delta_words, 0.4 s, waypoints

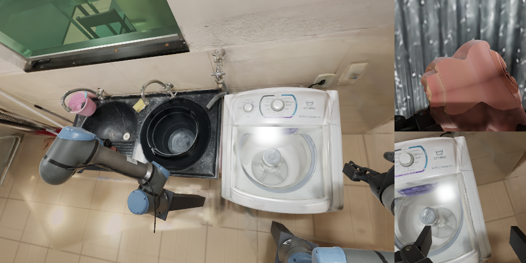R 318 682 82, 14 87 48, 95 2 -31, 87. L -979 1146 302, -2 98 -19, -8 -19 -98, 72. Camera 1120, -26 91 32, 96 28 0

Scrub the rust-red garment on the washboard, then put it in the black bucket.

R right 0 tipaway 0 open 1 L right 4 down 5 away 15 tipaway 0 close 39
